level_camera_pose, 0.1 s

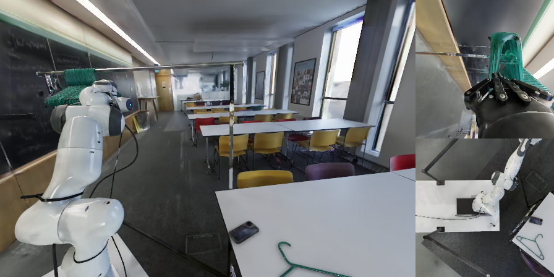R -779 82 1151, -92 0 38, -1 -100 -4, 6. Camera 721, -1 29 96, 100 3 0
R305520538408500538499400496006

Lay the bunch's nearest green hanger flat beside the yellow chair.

R309517537408500538499400496000
